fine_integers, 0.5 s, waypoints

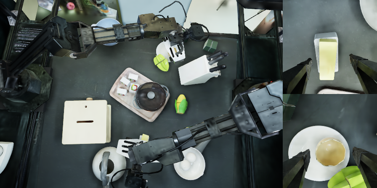R -193 120 34, -9 21 -97, 94 34 -1, 59. L 198 12 42, 0 -1 -100, -14 -99 1, 56. Camera 162 7 754, -22 -1 -97, -6 100 0
-19335,12017,3408,-16910,-24060,-1880,5866,19811,1155,4202,31279,-2124,6,5596

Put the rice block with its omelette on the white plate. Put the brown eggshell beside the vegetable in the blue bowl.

-19335,12210,2744,-16883,-24002,-1896,5880,19690,1527,1930,31478,-2341,-85,5396
